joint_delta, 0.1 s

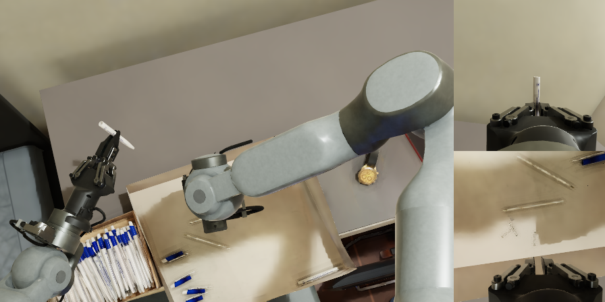R joints 21 64 -96 103 -30 -14 -56, 418 -60 60, 30 -1 -95, 12 99 3, 14. L joints 24 -35 54 -94 -85 -30 8, 519 79 213, 76 -65 -4, -55 -67 50, 9. Camera 152 -24 1248, 25 -8 -96, -32 -95 0

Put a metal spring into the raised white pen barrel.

R489508505481513500497499 L500500500500500500500491
